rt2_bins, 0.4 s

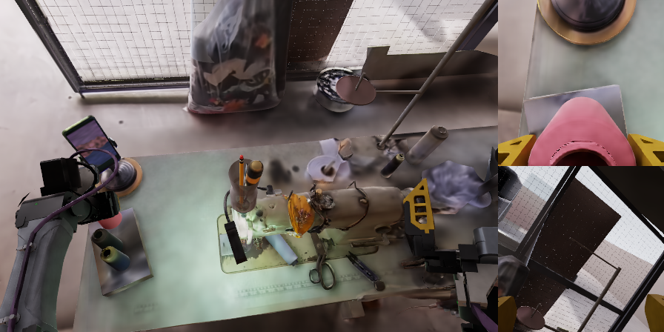R 210 -273 595, 94 -10 33, -28 -78 56, 76. L 437 298 154, 43 6 -90, 15 -99 1, 50. Camera 106 -7 852, 50 -11 -86, -13 -99 5

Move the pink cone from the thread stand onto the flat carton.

0 128 128 128 128 128 128 47 128 127 127 128 128 128 157
